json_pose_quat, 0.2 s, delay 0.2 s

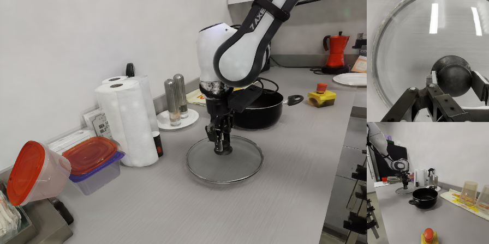R 559 116 76, -7 0 -100, -1 100 0, 45. Camera 273 594 441, 61 -66 -44, -77 -63 -12
{"arm": {"position": [0.559, 0.116, 0.076], "rotation": [0.033, 0.005, -0.999, -0.001], "gripper": 0.045}}

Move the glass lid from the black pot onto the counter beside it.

{"arm": {"position": [0.571, 0.118, 0.054], "rotation": [0.026, 0.001, -1.000, -0.005], "gripper": 0.004}}
